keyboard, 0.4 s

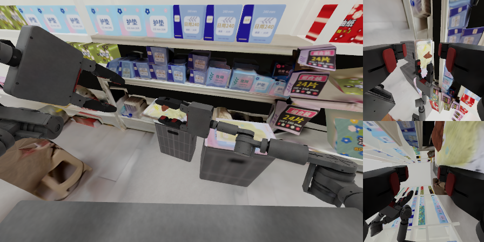R -118 432 550, -91 4 41, 0 100 -10, 106. L -301 294 489, 28 72 64, 33 -70 64, 106. Base. Camera 1046, 0 68 73, 100 0 0

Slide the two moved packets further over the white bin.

R> d1 w7 k1
